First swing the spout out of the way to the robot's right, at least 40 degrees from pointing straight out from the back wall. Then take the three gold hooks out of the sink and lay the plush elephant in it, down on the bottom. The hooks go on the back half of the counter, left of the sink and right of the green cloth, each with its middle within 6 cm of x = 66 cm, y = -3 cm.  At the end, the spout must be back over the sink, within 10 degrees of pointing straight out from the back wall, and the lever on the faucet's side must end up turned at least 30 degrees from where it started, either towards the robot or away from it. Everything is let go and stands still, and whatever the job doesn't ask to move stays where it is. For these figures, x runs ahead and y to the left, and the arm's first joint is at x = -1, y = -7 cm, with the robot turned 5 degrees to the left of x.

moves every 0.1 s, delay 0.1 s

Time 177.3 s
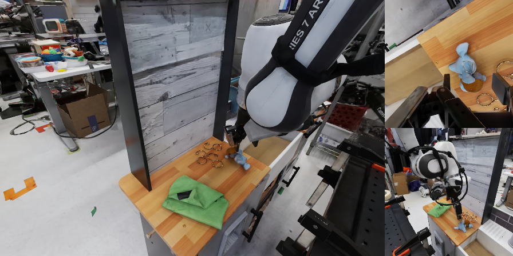C534 R544591362511597521405516474057e570440285

R500499503
R501499502
R502499501
R502499500
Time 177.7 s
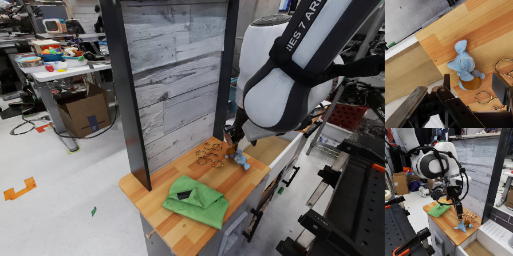C534 R544591363511597522405516474057e570440285

hold
hold
hold
R500499498
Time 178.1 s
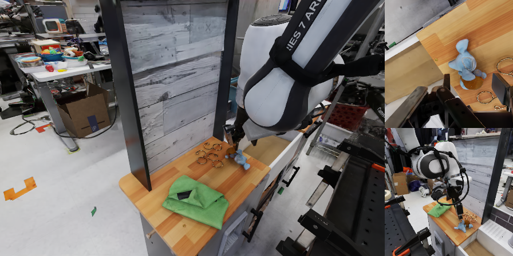C534 R544591363511597522405516475057e570441286

R500499498
R500499498
R500499498
R500499498
R500499498
R500499498
R501513500
R502527501
R503539504
R503548509
R501544513
R499538513
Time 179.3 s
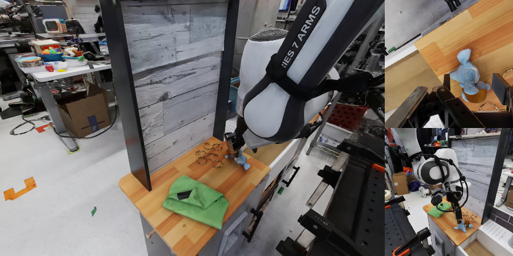C534 R546598362512597520405517475057e569445289

R498531512
R496525510
R496518508
R496512507
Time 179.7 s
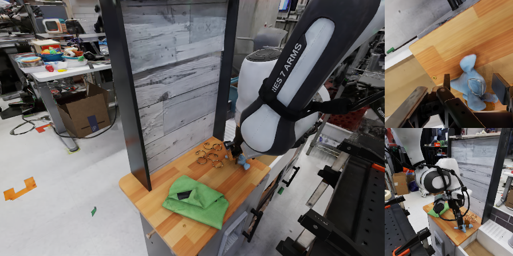C534 R547606364512597520405517475057e568452292

R496508506
R497507505
R497506504501500501486
R498506504501500501486
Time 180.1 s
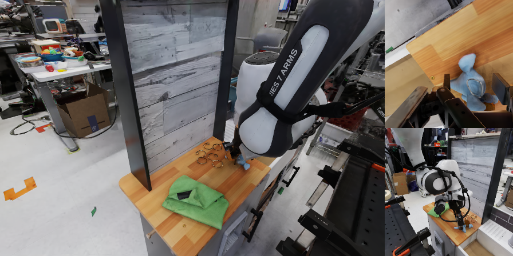C534 R546607365512597520405517475055e568453292

R498506503501499501474
R499505503501499500484
R500503502500499500460
R500501501500499500469
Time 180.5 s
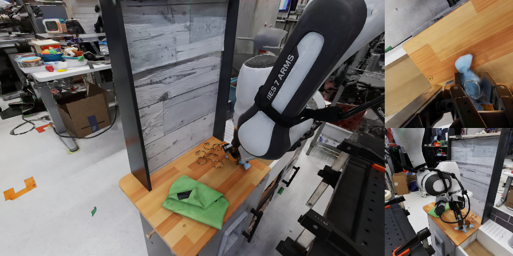C534 R546609366511597521404516476029e567455292

R500499501500499500473
R500499500500500500474
R500499499500500500474
R500499499500500500474
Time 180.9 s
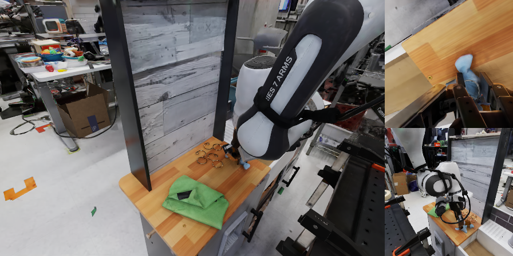C534 R545609366511597521405516475026e567455293

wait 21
R503486497
R505473496499500499490
R496452503493497498490
R486435512487494497490
R488427526481489498490
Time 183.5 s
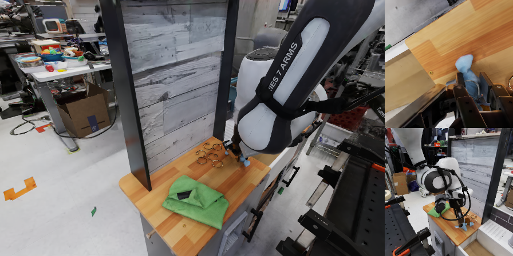C534 R544603366511597519405516473026e569450292

R493426539477484500490
R521447552477479506490
R545469560478474511490
R566502554483475511490
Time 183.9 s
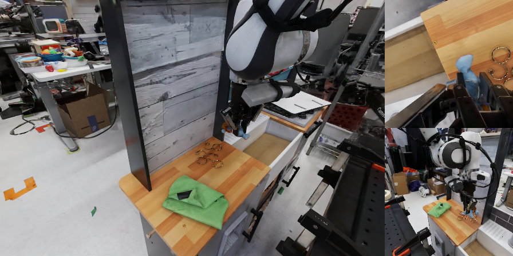C534 R543583375508600501411507456025e580439299

R575525544487478510490
R572545529493482506490
R565557519498484503490
R552567521507482502490
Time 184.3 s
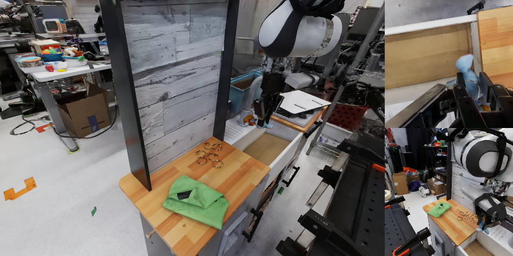C534 R567587388499599490422493438025e597441315

R543573527514478501490
R528576528518477501490
R517576528519477501490
R507570522513484501490
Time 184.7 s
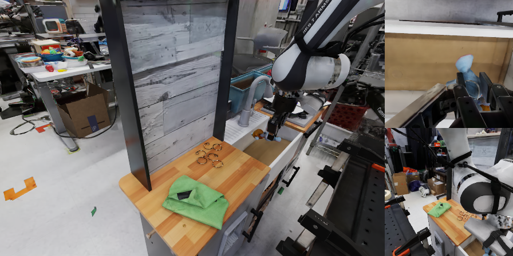C534 R580605394498600502437500423025e602452322

R502564518508490501490
R500552516504495501490
R499541516503498501490
R500533515
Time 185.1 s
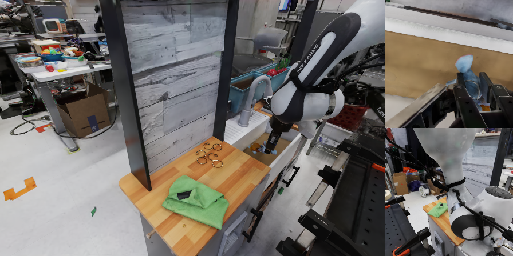C534 R581621395497600509445506417025e602465326

R500529514
R501523512
R501517511
R502513509
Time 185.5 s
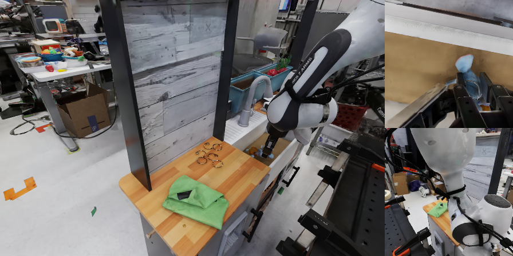C534 R580627396497599510445507416025e602472326

R502510509
R503509508
R503509507
R503509505
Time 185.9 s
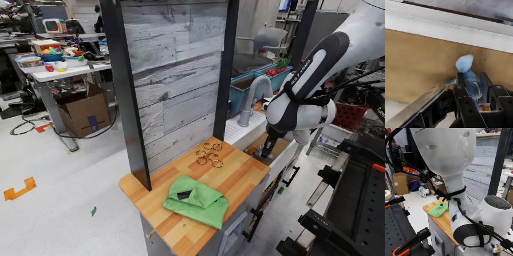C534 R580628397496599511446507416025e602473327

R502507504
R501504502
hold
hold
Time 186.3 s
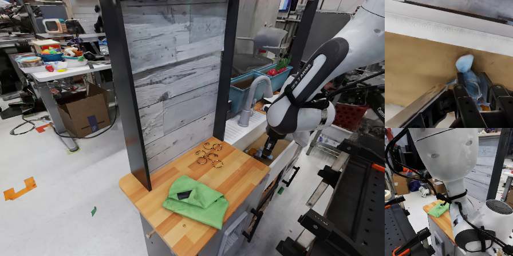C534 R581630399496599511446507416025e603476327

R499498499
R500498499
R500498498
R500498498
R500498498
R500498498
R500498498
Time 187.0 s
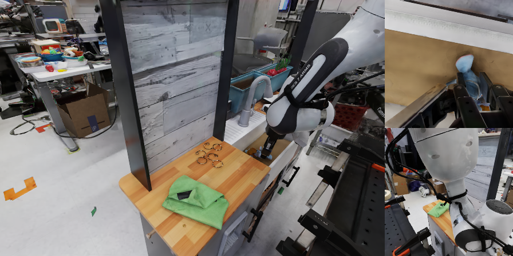C534 R581630399496599511446507416025e603476327

R500499498
R501499498
R501499499
R501499499
R502499499
R502499499
R502499499
R502498499500500499518
R501498499500500499518
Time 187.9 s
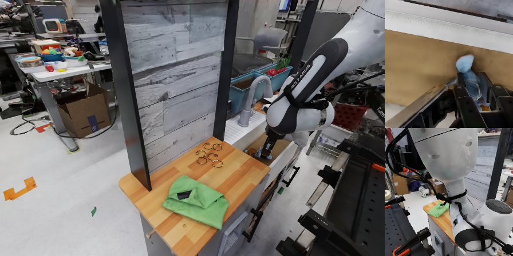C534 R580630399496599511446507416025e603476327

R501498500500500499518
R501498500500500500510
hold
hold
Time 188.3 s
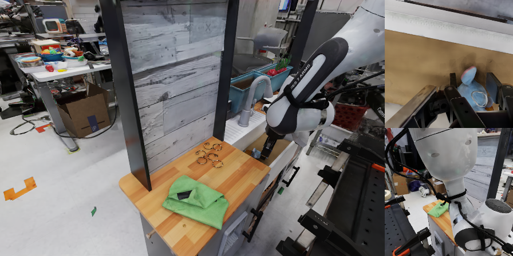C534 R580630398496599511446507416043e603475327

hold
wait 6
R500485499
R500468498
R503448498500498500500
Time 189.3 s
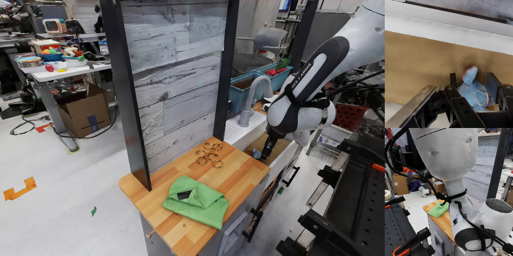C534 R581629399496599511445508417043e603473327

R506434498500497500500
R522428509501490499510
R538428518503484498510
R547431530503478498516
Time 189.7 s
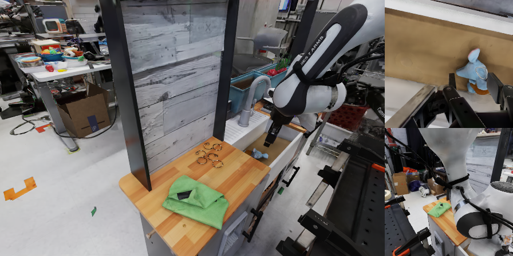C534 R582612402496599515449510415049e606460326

R550435537503476498509
R536438546502474500508
R522440553501474501500
R505443561500474502500
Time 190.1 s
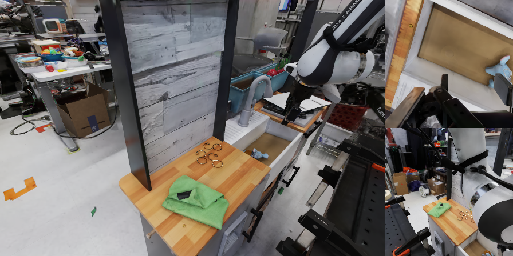C534 R597593415494598519468516407062e618448326

R495445569499474502500
R485454568499476503500
R479462564499478503500
R469482545499483502500
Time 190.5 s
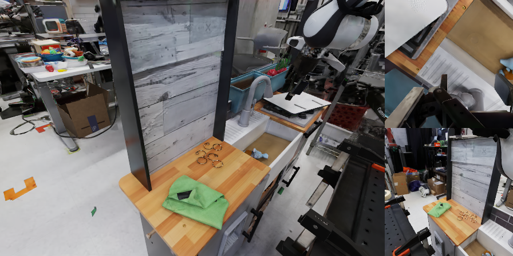C534 R598574432488598518491517402063e626445327

R462500527499488502500
R462513512499493501500
R466518504499496501500
R478515503
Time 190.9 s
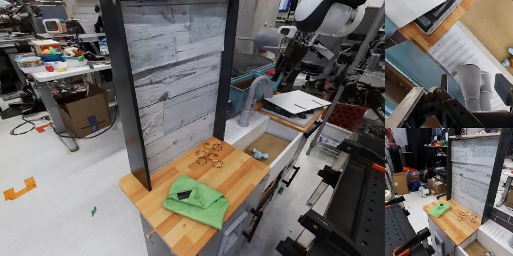C534 R588569439485597516502517401063e625449328

R488510505
R496506508
R498505508
R498505508
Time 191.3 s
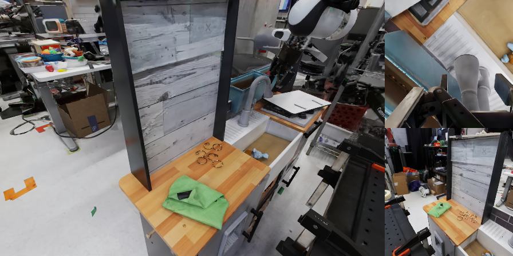C534 R585571438484598516504516401063e624451329

R498505506
R498504505
R498501503
R498499502
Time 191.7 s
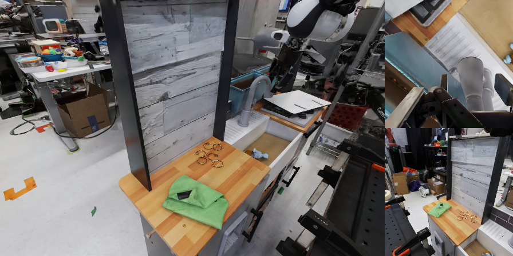C534 R585573440484598515503516401063e623454329

R498498500
R499498499
R500499498
R501499498
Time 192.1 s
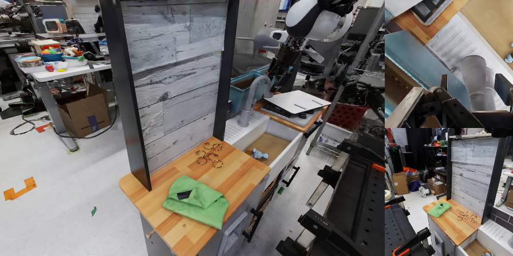C534 R584573440484598515503516401063e623455330

R501499498
R501499498
R501499498
R501499498
R501499498
R501499498
R501499498
R501499498
R501499498
R501499498
R501499498
R501499498
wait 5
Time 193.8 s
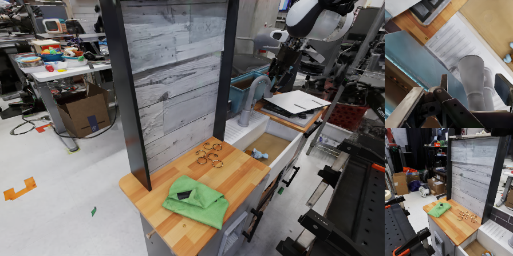C534 R584572440484598515503516401063e623454329

hold
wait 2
R499500492499507501493
R499500482498515502493
R500500473497522504494
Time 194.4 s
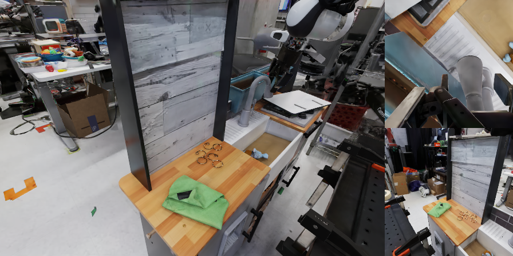C534 R584573439484598514500515401058e623453329

R500498466497527504500
R500497463496530505500
R498496460496531504500
R493496460496532504500
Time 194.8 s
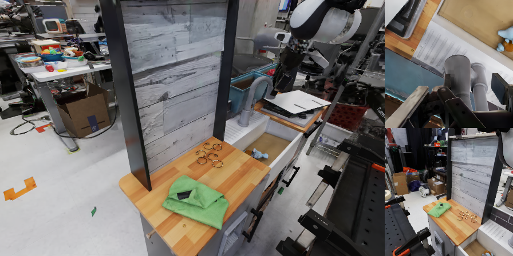C534 R584573430484598514474510404055e623447327

R490496461496532504500
R485496464496531504500
R483496467497530504500
R485496475498525503500
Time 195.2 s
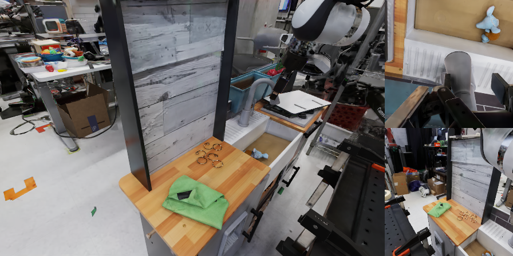C534 R581573419484598513445502416055e619439323

R487497482499520503500
R492497492500513502500
R497497499501508501500
R500497503502504500500
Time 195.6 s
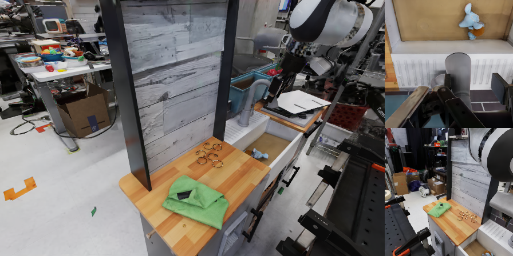C534 R577573412484598513431498428055e615435320

R500498505502503500500
R499498506
R497498506
R497498505
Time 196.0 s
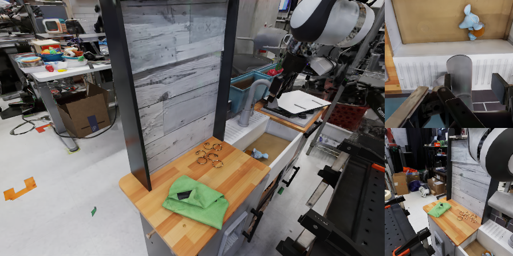C534 R578573412485598514429499430055e615435319

R497499504
R498499503
R500500502
R501500502
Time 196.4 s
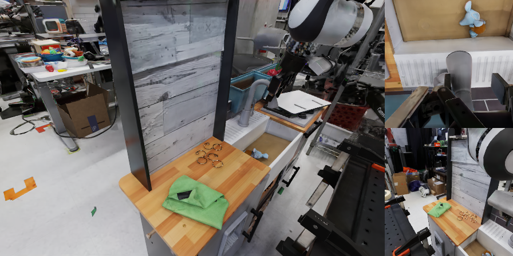C534 R577572413485598515428500430055e614435319

R501500502
hold
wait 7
R510501497500499500507
R521500494500499500507
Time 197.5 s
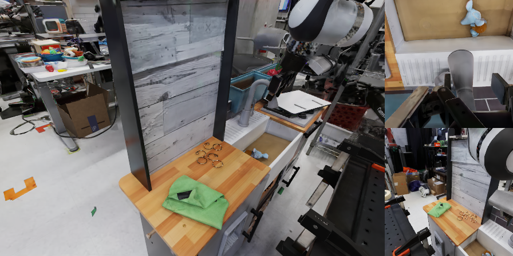C534 R577572413485598515428500430056e614435319

R535499485499501502505
R544498475497504503500
R543495486493514510490
R539492499489522515490
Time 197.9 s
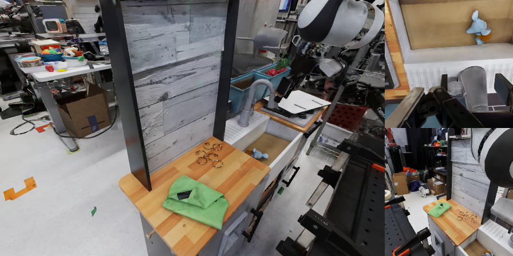C534 R587573412484598514426497432062e619434319

R525494515485529520483
R512497526482532522492
R494504535481535524493
R480513540481537524500
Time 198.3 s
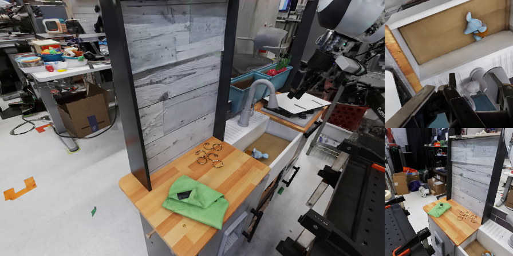C534 R597570415469595508413475457044e629435321

R469522542480538525500
R464526543479539525500
R461528543479538525500
R462528544480537524500
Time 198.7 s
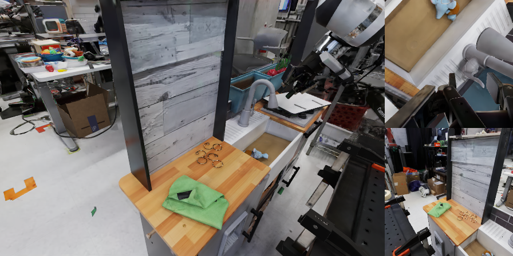C534 R590573425450586506413450497045e634446327

R464527540482533521500
R466527536484528519500
R471525526488519513500
R475524518492511509500
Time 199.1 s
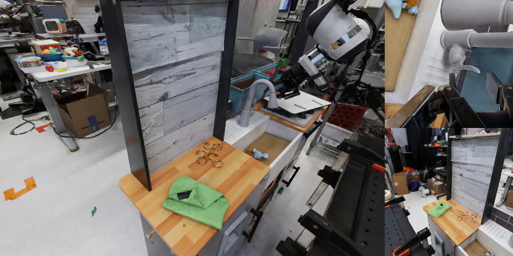C534 R581580435437577511429437530045e634461332

R483518511495506505500
R488512507496504503500
R493507504497503502500
R495504502497502501500
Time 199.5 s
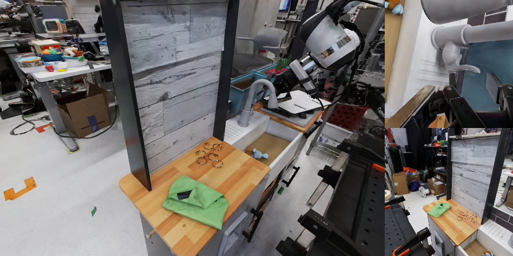C534 R577584438434574513434435536045e633469333

R496503500497502501500
R496504498497501501500
R497505498497501501500
R498504498
